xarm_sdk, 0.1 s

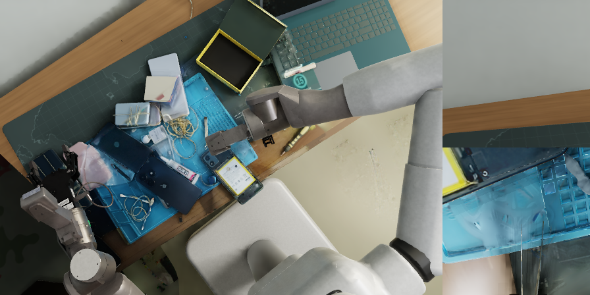R 344 -207 14, -3 -9 -100, 95 -32 0, 12. L 573 226 198, 95 -17 -28, -18 -98 1, 70. Camera 288 -21 1093, 8 -7 -99, -62 -79 0
right.set_servo_cartesian([343.6, -207.1, 13.7, 179.9, 5.2, 71.4])
right.set_gripper_position(143)
left.set_servo_cartesian([572.7, 226.4, 198.5, 178.5, -73.9, -8.8])
left.set_gripper_position(850)

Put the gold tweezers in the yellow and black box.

right.set_servo_cartesian([343.9, -207.5, 12.7, 179.9, 5.3, 71.3])
right.set_gripper_position(0)
